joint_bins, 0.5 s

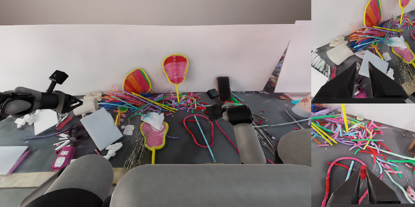R joints 20 21 4 -149 -25 78 -49, 480 -212 64, 61 23 -75, 36 -93 1, 13. L joints 42 67 79 -133 58 61 -46, 420 395 203, 65 -31 -69, -42 -91 2, 30. Torso joints 551. Base. Camera 66 61 553, 70 0 -71, 0 -100 0

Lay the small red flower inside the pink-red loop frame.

133 141 119 128 127 134 127 23 128 128 128 128 128 128 128 85 128 128 128 128
